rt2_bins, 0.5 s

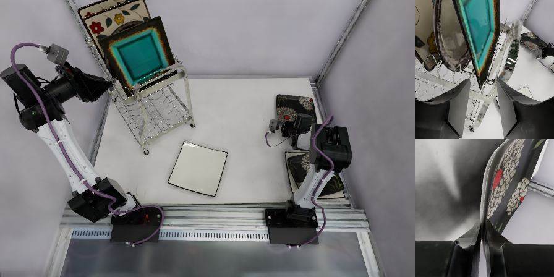R 444 -403 28, 79 -6 -61, 60 -6 79, 5. L 317 346 452, 77 -63 -11, -60 -77 20, 38. Camera -171 15 969, 49 1 -87, 2 -100 -1

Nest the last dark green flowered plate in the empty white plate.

0 102 180 134 127 131 156 255 128 128 128 128 128 128 148
